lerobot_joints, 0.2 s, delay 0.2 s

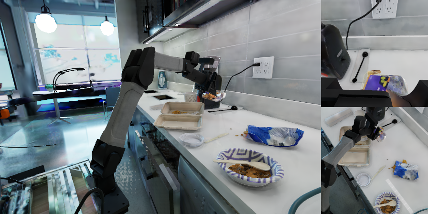R joints 11 122 114 -18 21 14, 603 67 146, 89 -18 -41, -23 -97 -7, 55. Camera -103 -444 283, 58 78 -23, 80 -60 -4
{"j1.pos": 11.2, "j2.pos": 121.8, "j3.pos": 114.0, "j4.pos": -18.1, "j5.pos": 20.7, "j6.pos": 13.8, "grip.pos": 75}

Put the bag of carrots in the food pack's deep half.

{"j1.pos": 15.0, "j2.pos": 110.9, "j3.pos": 98.1, "j4.pos": -8.8, "j5.pos": 5.1, "j6.pos": 2.7, "grip.pos": 69}
